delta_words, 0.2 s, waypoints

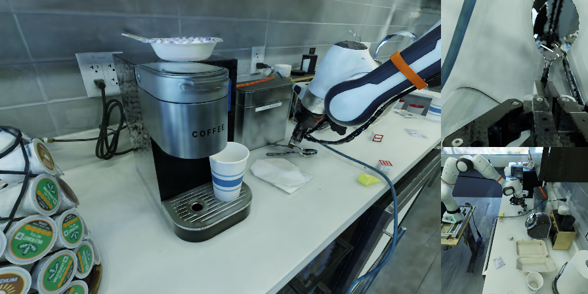R 254 354 655, -14 94 32, -43 23 -87, 7. Camera 387, 1 49 87, 100 -1 0

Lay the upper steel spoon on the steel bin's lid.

R right 4 up 83 near 19 tipaway 3 ccw 16 close 6
